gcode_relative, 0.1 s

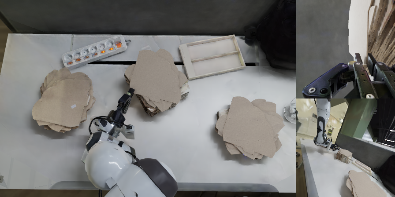R 625 238 117, 89 -45 -9, -8 4 -100, 17. Camera 255 167 1193, 30 0 -95, 0 -100 0

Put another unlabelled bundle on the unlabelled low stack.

G91 G1 X0.5 Y-0.1 Z2.4 A0.0 B0.0 C-0.2 S0.3
